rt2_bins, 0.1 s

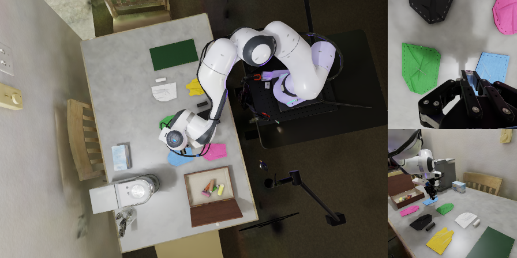R 624 145 66, -2 0 -100, -9 100 0, 18. Camera 574 223 1414, -2 -10 -99, -97 23 0

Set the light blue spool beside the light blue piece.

0 128 128 118 128 128 128 255
